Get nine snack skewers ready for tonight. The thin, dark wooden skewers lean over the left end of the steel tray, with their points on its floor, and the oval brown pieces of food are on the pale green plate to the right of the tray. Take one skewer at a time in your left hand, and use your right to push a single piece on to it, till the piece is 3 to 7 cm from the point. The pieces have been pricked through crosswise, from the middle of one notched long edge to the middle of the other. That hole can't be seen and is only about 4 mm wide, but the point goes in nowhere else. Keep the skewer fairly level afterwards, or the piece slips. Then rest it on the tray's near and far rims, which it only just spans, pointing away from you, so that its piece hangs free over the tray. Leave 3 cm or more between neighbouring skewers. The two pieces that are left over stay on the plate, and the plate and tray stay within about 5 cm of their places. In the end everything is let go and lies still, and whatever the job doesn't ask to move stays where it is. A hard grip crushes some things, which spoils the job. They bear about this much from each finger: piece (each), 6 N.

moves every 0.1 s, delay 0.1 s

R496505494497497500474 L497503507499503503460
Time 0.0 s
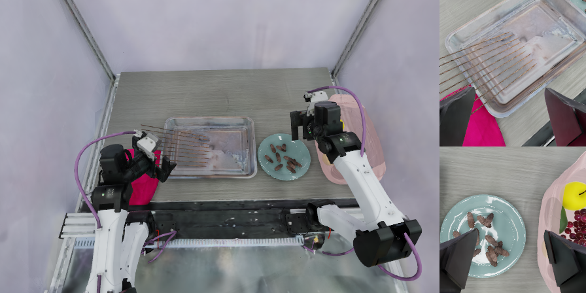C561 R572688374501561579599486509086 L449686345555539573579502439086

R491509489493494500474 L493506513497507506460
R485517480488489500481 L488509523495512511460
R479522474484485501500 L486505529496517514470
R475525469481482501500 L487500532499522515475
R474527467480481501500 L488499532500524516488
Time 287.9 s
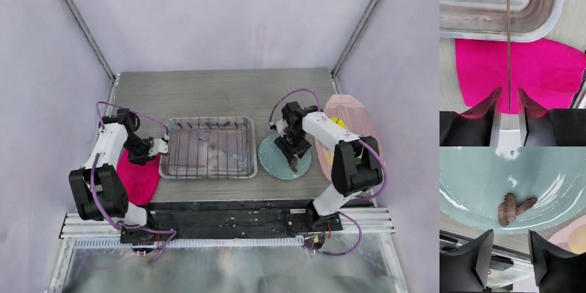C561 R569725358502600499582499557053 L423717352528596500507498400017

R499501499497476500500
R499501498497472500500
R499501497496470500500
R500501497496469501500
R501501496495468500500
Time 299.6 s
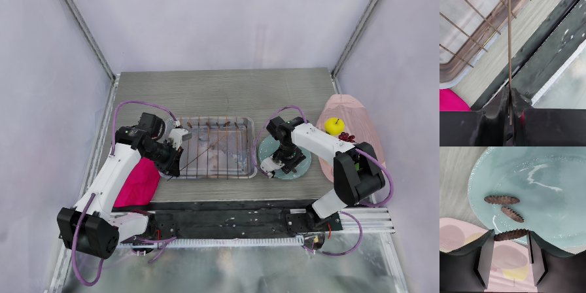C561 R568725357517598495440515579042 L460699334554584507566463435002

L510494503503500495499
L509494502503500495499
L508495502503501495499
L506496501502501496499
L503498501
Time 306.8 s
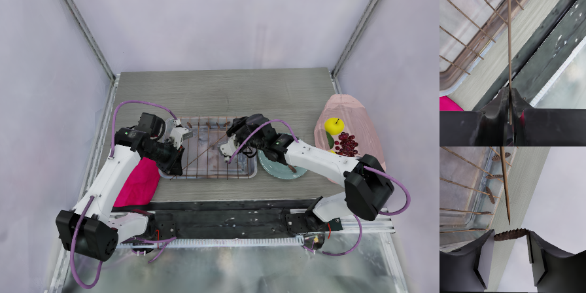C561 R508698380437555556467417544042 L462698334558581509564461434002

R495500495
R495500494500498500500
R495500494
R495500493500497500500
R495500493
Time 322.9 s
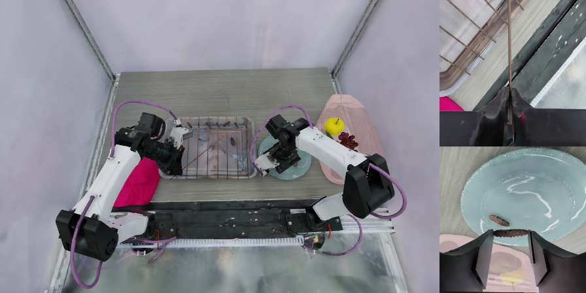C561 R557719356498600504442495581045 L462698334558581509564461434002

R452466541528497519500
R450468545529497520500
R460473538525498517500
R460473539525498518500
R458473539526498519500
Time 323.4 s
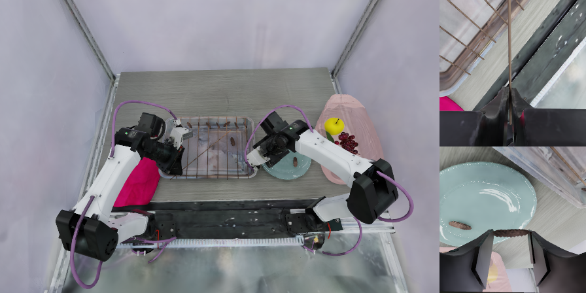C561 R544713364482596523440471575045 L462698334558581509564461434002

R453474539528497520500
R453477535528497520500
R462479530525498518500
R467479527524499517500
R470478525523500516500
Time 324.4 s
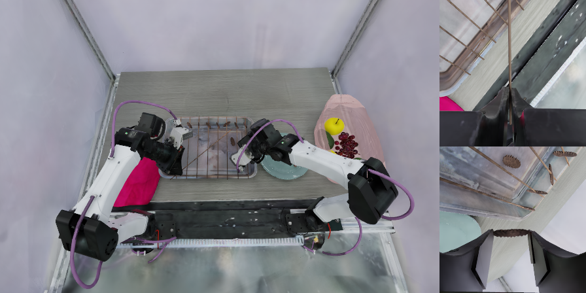C561 R524711374458578547446437555045 L462698334558581509564461434002

R483480515516501512500
R484483514515501511500
R485483513515501511500
R487481514513502510500
R490482513512502508500
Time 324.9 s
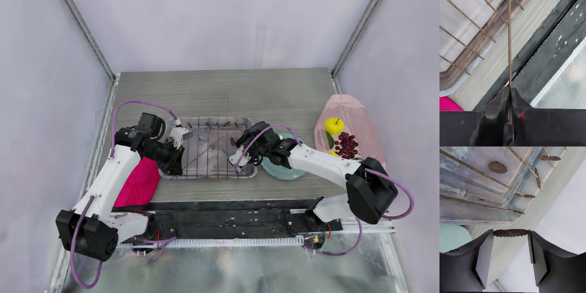C561 R521711375453571552449430550045 L462698334558581509564461434002

R492482512510503507500
R493484511509503506500
R494485510509502506500
R494485510509502506500
R494486509508502506500
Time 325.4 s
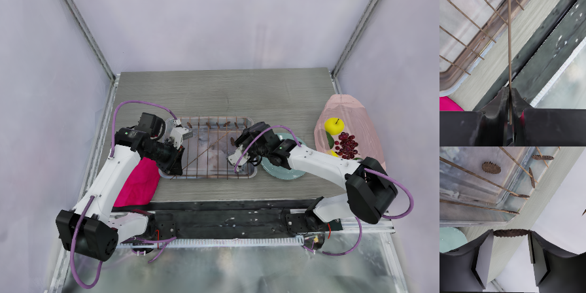C561 R520710377452569554450428548045 L462698334558581509564461434002

R494487508507502505500
R495487507506501505500
R496490505504501504500
R498494503502500503500
R499496501
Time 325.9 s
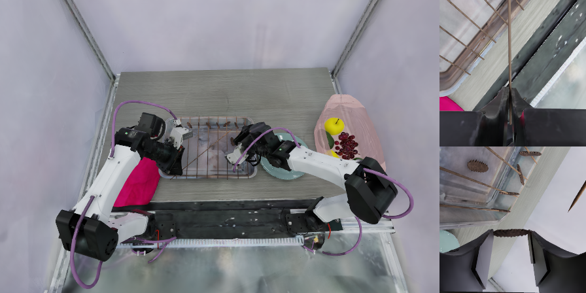C561 R519707378451564559454423544045 L462698334558581509564461434002

R500498500
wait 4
R491490500500501500500
R482482501499501501500
R474473503499502501500
R468467506499503501500
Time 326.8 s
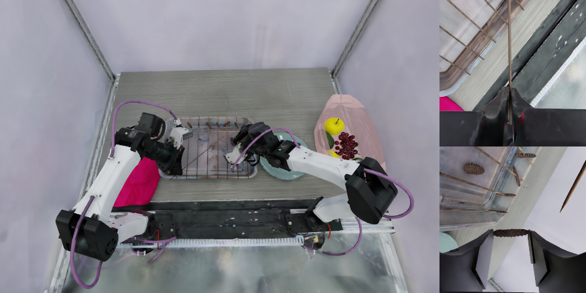C561 R516705378449562559455422544045 L462698334558581509564461434002

R476478506498503499500
R487492504497503497500
R497502502497503496500
R500504502497502496500
R498501502498501497500
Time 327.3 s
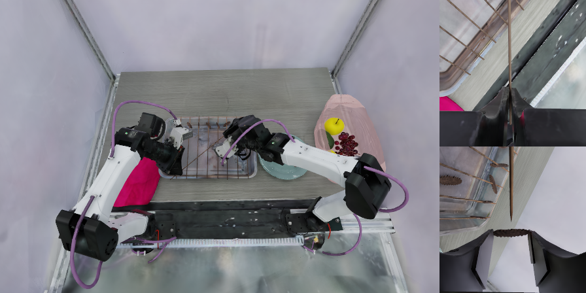C561 R509697379449561560458421545045 L462698334558581509564461434002

R496499502
R496498503
R495498503
R496499503
R498500501
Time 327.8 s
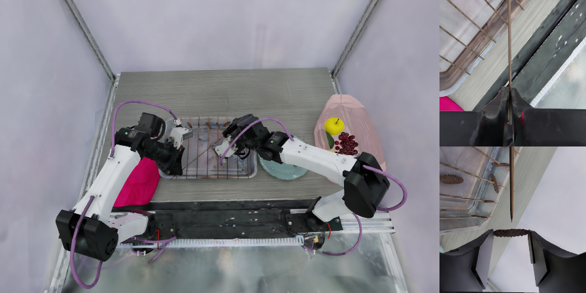C561 R509697380450563560457422546045 L462698334558581509564461434002

hold
hold
hold
hold
R498500499
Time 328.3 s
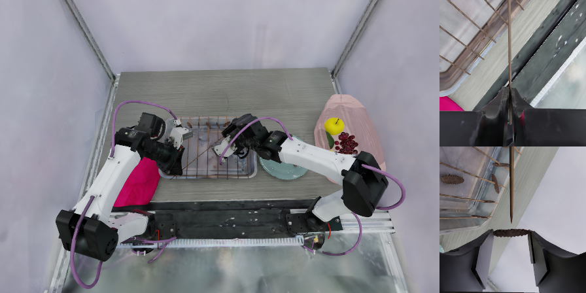C561 R509697380451564560456423546045 L462698334558581509564461434002

R496500498
R495500497501499501500
R495500497
R495499497501498501500
R495499497
R495499496
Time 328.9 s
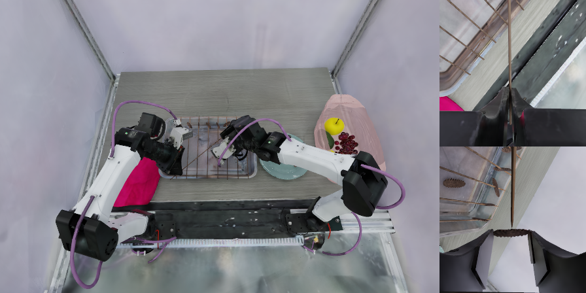C561 R507697378450564559455423546045 L462698334558581509564461434002

R494499495500498501500
R494499495500498501500
R494499494500497501500
R493499494500498501500
R492499493500499501500
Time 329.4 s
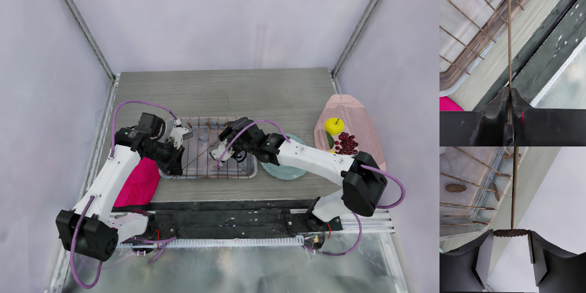C561 R505697376449564558454423545045 L462698334558581509564461434002

R492499493500501501500
R493499493
R494500495
R495500495500503500500
R496500497
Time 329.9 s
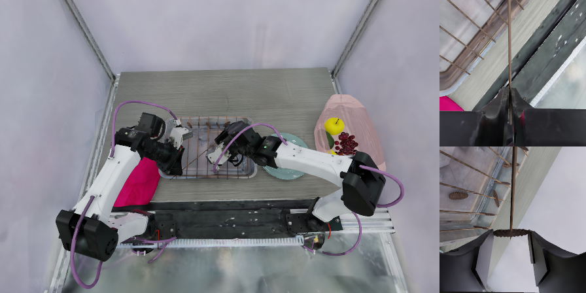C561 R502697373448563558455423544045 L462698334558581509564461434002

R496500496
R495499496
R494499495500502501500
R494499494
R493499494
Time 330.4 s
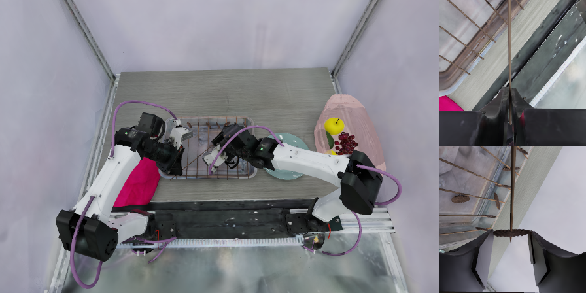C561 R500697371450564559455423545045 L462698334558581509564461434002

R494499495
R494500496
R494500496501502500500
R494500495
R494499495
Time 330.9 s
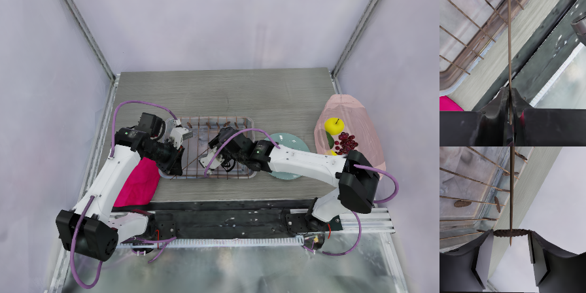C561 R497697369451563559456423545045 L462698334558581509564461434002

R497499497
hold
R501499501
hold
hold
R501499501500501500516
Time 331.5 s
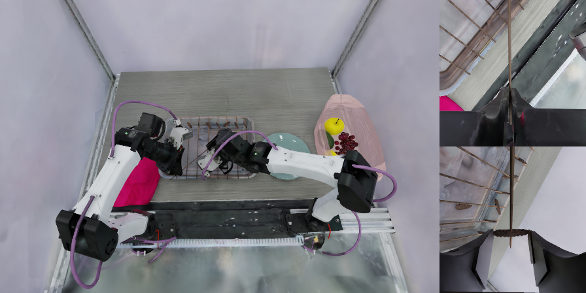C561 R496697368451563560456423545045 L462698334558581509564461434002

R501499501500501500516
R504496497500501500512
R507493492
R519487487 L497501503501497501499
R530479483 L495503505502494502499
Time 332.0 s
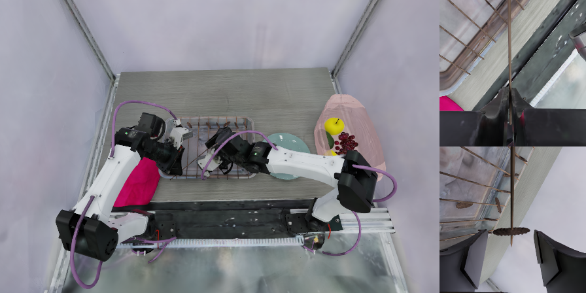C561 R496697367452564560456423546060 L462698334558581509564461434002

R529479486 L495503504502494502499
R538487489 L491506506503490504499
R544502493 L487506510505487506499
R553511494497500495500 L483507513506484508499
R542509496498499496500 L485505512505486507499
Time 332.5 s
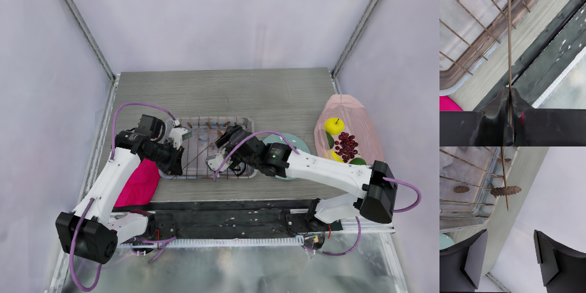C561 R506688363450560562460420545060 L461700335556582514569463437002

R540505496498498497500 L483505514506484507499
R539507495498496497500 L482507515506483507499
R547510495497496496500 L480508516507481508499
R540510494498496496500 L482505514506484507499
R537508493498495496500 L482505516507483507499
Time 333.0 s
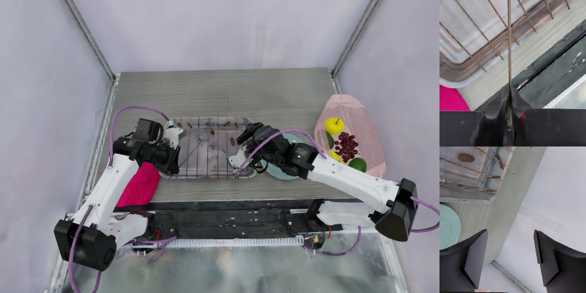C561 R523685365452560564462420546060 L457703338548584525579471447002

R537511492497494496500 L481505517507482507499
R545513493496495495500 L479507518508480508499
R537513492497495496500 L481505516507483507499
R533512490497493496500 L478505519509480508499
R532515490496492496500 L475507522510476510499
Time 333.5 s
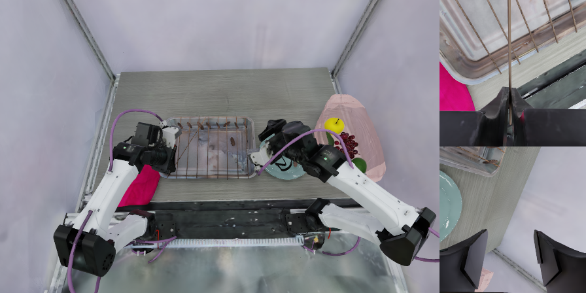C561 R539681365453559566463419546060 L453706342538585536588478459002

R525517491495493496500 L478505519509479508499
R513517491496493497500 L476505522510477509499
R497518489495491497500 L475505524511475510499
R494519491495492498500 L473509525512473511499
R496518493496494498500 L472511525512472511499
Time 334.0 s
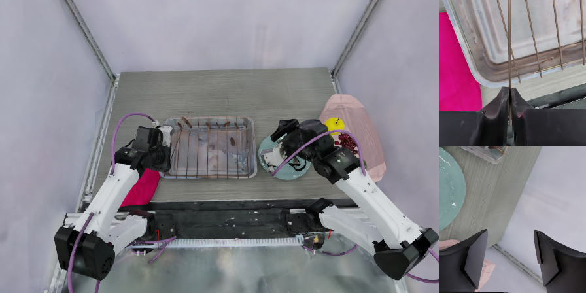C561 R547681365453560565461420546060 L447710346520586548597489478002

R497516494497495498500 L478516521510477509499
R498514495497496498500 L484518517508482507499
R499507497 L489514513506487505499
R500502499 L493513511505491504499
L494511510504493503499
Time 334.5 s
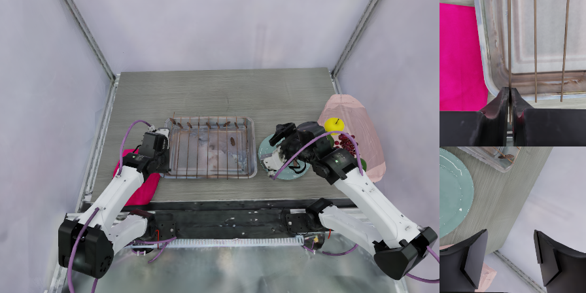C561 R546685363451563560457423546060 L442718349504585553600497496002

L495512508504495503499
L495511506503495503499
L496508506502496503499
L496506507502496503499
L496506507502496503499
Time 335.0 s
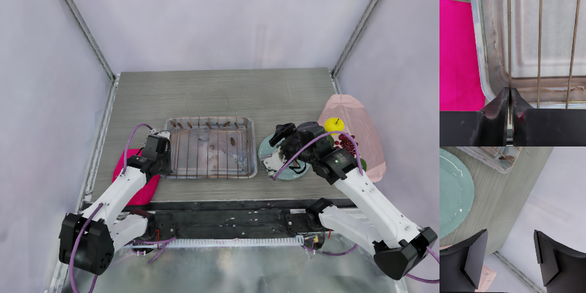C561 R546685363451563560457423546060 L442723349503585552600498498002

L496505505502496503499
L496506504501496503499
L495506504501496503499
L495504505501496503499
L494502504502496503499
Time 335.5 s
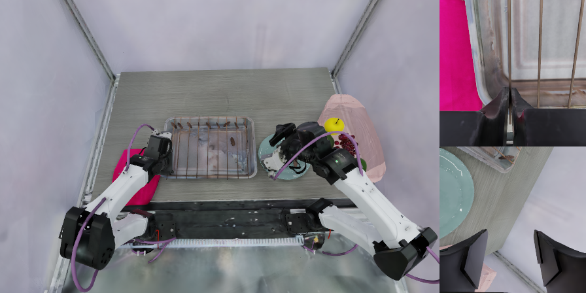C561 R546685363451563560457423546060 L443726349503586550600498498002

L494500505503496502499
L495499505503496502499
L494499505503496503499
L495498505503496503499
L495498504502497503499
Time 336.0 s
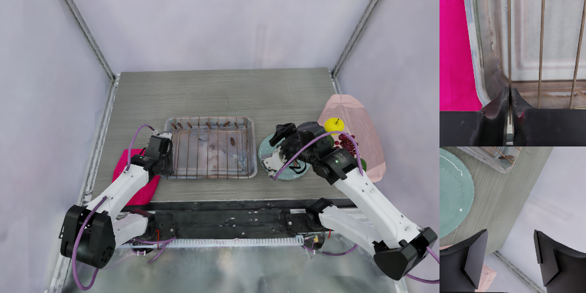C561 R546685363451563560457423546060 L443727349502586550600498499002

L496499503502498502499
L497500502
L499500501
hold
hold
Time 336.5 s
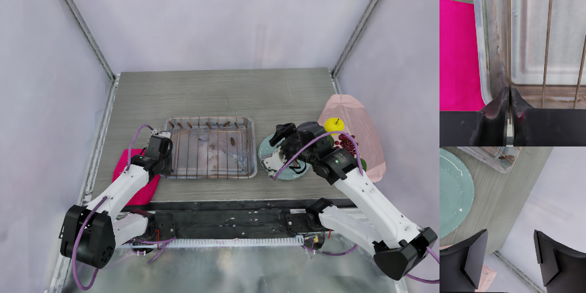C561 R546685363451563560457423546060 L441726350499585552600500501002

hold
hold
L500500499500500500517
L500500499500500500517
L500500499500500500514
hold
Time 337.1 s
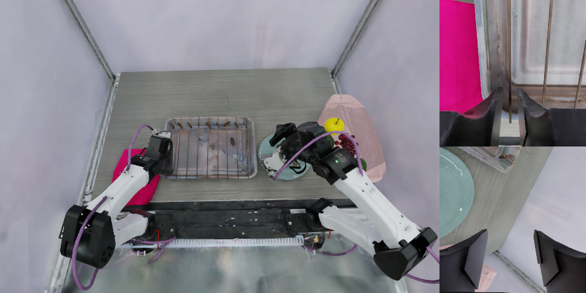C561 R546685363451563560457423546060 L441727350499585552600500501017

L500494500
L500488500
L500478500
L500469500
L503465502
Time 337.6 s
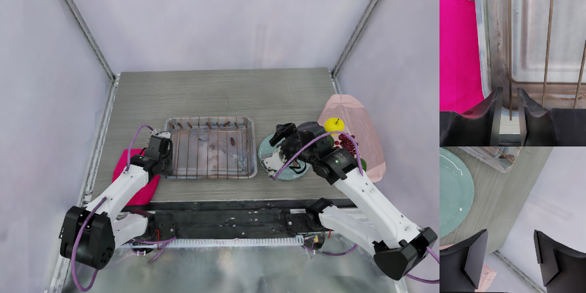C561 R546685363451563560457423546060 L441725350499586552600501501017

L506468501
L519477497
L530482496497500500500
L526487497497499500500
L527492498497497501500
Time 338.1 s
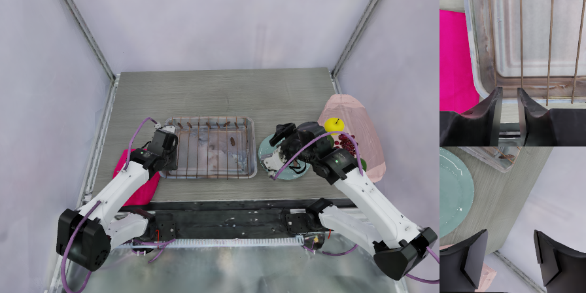C561 R546685363451563560457423546060 L449716351502584554600499497017

L529496499497495501500
L535496500498495501500
L542495501498496501500
L541494502499495501500
L540493503500495501500
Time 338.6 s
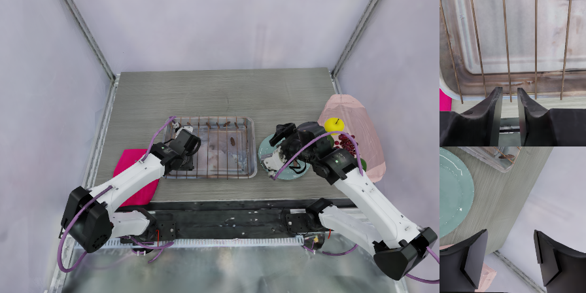C561 R546685363451563560457423546060 L464716349502586550600500496017

L540494502500495501500
L539495502500495501500
L539495502499495501500
L539496502499495501500
L539496502499495502500
